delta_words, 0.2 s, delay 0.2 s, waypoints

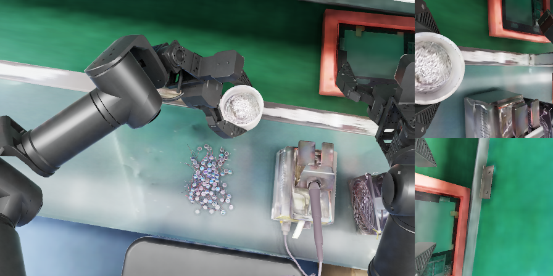R 340 791 333, 2 60 80, 100 -2 0, 108. L 84 851 248, 63 76 -11, -16 0 -99, 91. Camera 924, 0 98 21, 100 0 0

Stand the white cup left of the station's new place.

L left 52 down 1 near 19 tipaway 0 close 14
